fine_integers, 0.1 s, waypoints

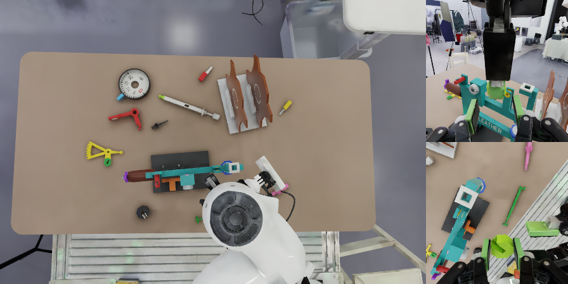R 396 -62 285, -4 -5 -100, -81 -58 6, 32. L 359 -89 278, 81 58 -7, 58 -80 16, 46. Camera 476 10 1020, 8 -6 -99, 0 -100 6
39551,-6222,28517,27371,-14031,-173,3152,35881,-8857,27768,-19361,-7953,-18984,4569

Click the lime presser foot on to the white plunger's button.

39497,-6252,28457,27283,-14211,-248,21,37281,-7825,27746,-19398,-7966,-18980,4615
